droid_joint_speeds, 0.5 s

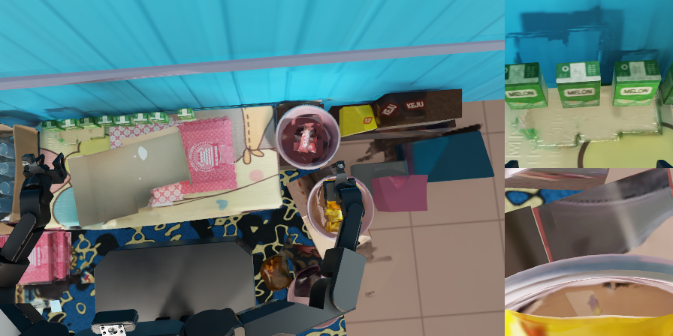R joints -21 66 31 -51 -68 26 52, 373 -627 53, 28 3 -96, 3 -100 -2, 66. L joints 33 -50 -43 102 54 35 -40, 534 324 201, 82 0 -57, -1 -100 -1, 59. Camera 342 -328 1377, 9 0 -100, -8 -100 -1

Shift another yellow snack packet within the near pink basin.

[-0.05, -0.09, 0.02, 0.18, 0.10, 0.08, -0.08, 0.36, 0.00, 0.00, 0.00, 0.00, 0.00, 0.00, 0.00, 0.40]
